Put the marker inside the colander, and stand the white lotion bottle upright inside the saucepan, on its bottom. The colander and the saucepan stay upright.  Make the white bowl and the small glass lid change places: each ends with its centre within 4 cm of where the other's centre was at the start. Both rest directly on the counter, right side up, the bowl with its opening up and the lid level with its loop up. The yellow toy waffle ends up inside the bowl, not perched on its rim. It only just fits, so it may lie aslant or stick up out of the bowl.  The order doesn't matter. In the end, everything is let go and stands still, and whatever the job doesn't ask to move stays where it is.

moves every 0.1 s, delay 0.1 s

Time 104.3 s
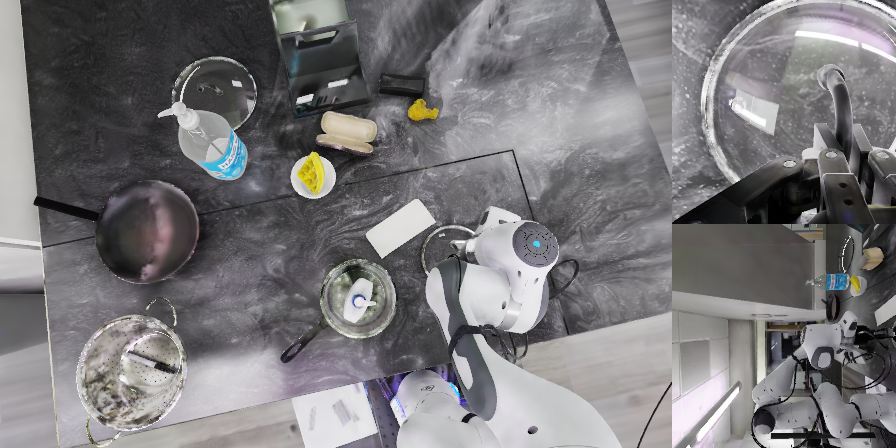C581 R573718264500600500408500461010e554590164

R500461500
R500478498
R499490496
R500497498
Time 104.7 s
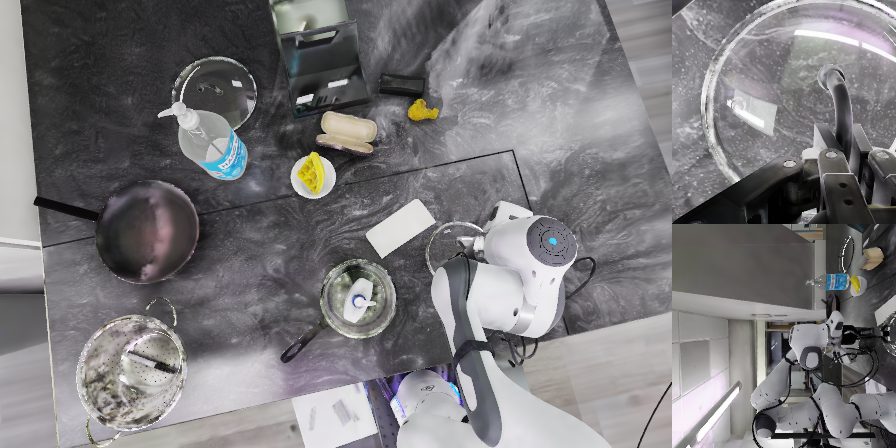C581 R573708264501600501408501461010e552591157

hold
hold
hold
hold
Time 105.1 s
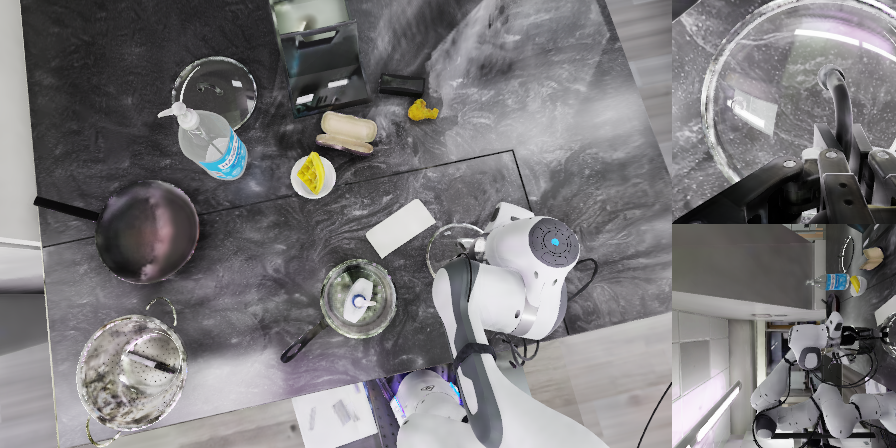C581 R573707263501600500408501461010e552591157

R499500502
R498500502
R498500501
hold
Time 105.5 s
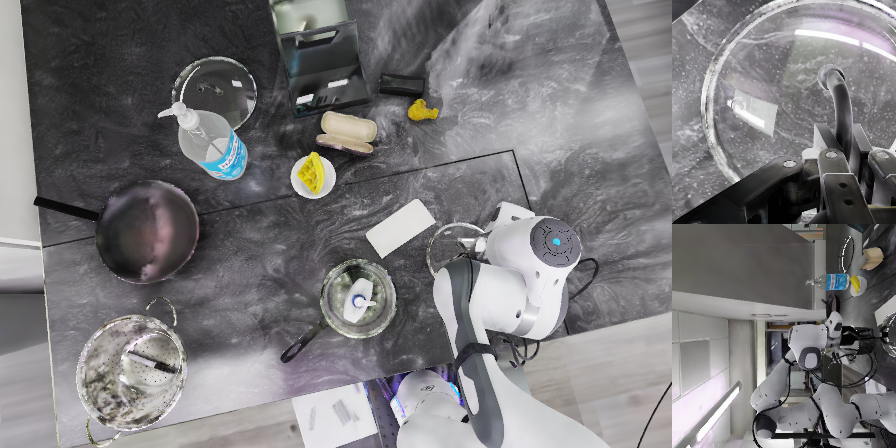C581 R573707264501600500408501461010e552591157

hold
hold
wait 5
R506501514
R512502528
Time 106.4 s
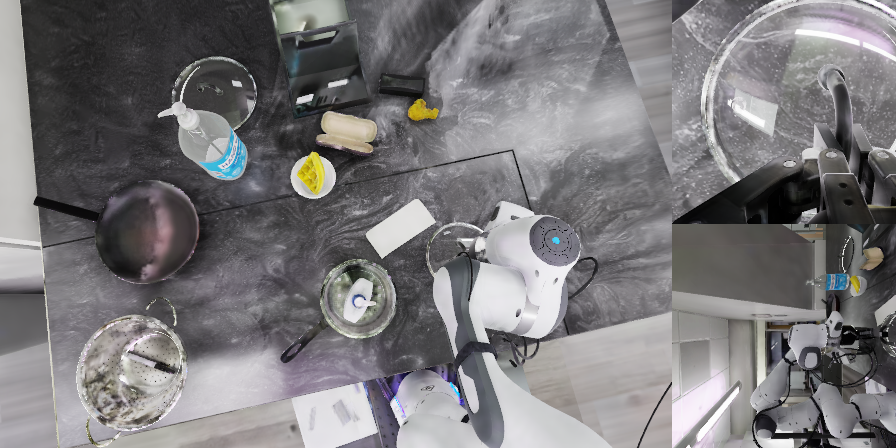C581 R573707264501600500408501461010e552591158

R513502531
R517505538
R520507543
R524507548
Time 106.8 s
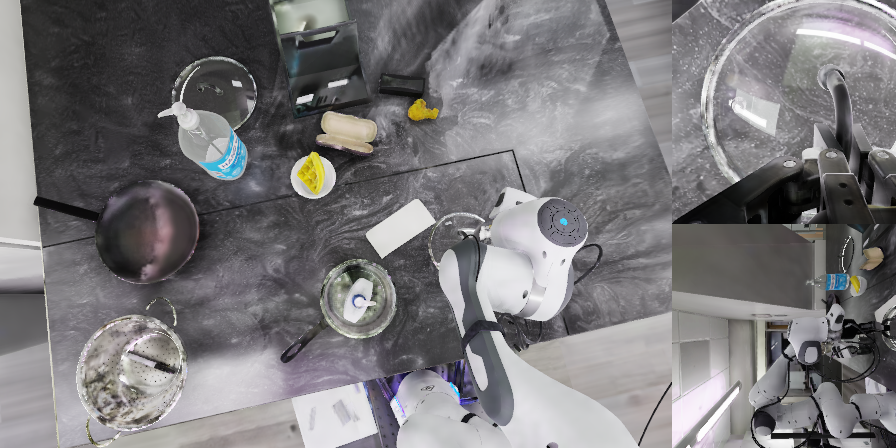C581 R575706271499600500408499462010e554590165

R522507539
R523507540
R524507542
R526507547
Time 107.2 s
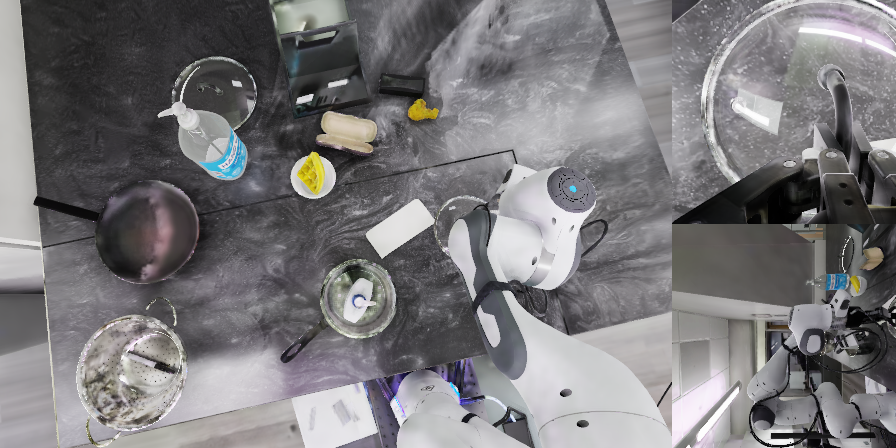C581 R579707282498600499407498463010e558590177

R522506538
R522509539
R522511540500499498490
R522511541
